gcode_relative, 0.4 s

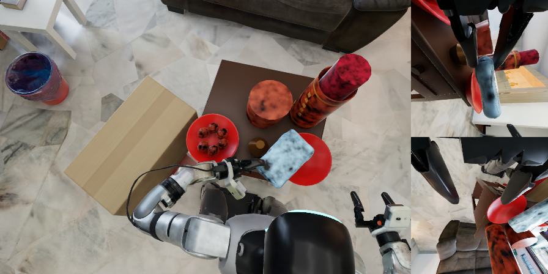R 172 -277 882, 88 18 -43, -19 98 1, 78. L 208 26 840, 39 -89 -25, 13 -22 97, 27. Camera 55 148 1609, 26 6 -96, 20 -98 -1

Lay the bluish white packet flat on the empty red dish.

T1 G91 G1 X0.0 Y0.0 Z0.0 A0.0 B0.0 C0.0 S78.0
T2 G91 G1 X5.0 Y-22.9 Z-3.1 A0.4 B0.1 C2.1 S0.0
